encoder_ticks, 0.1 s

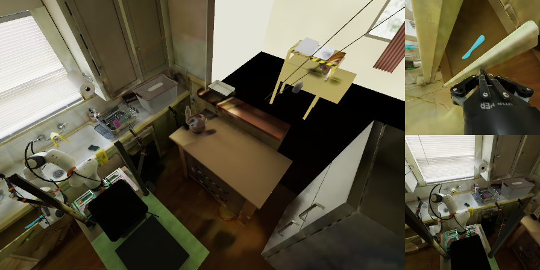R joints 23 55 51 -143 -146 108 39, 118 497 -119, 52 55 -65, -32 -58 -75, 1. Camera -1226 -92 1649, 43 -48 -77, -74 -67 0
2309,2677,2630,416,392,3281,2493,1

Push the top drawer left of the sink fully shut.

2301,2648,2596,458,416,3313,2396,0
